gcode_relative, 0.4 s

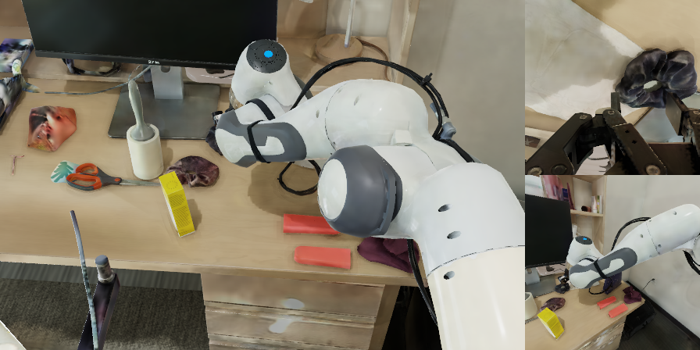R 874 175 66, 49 9 -87, -19 98 0, 47. Camera -137 266 936, 70 -10 -71, -14 -99 0

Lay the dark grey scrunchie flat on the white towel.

G91 G1 X16.0 Y-0.6 Z-18.7 A1.7 B-7.7 C-2.8 S46.5
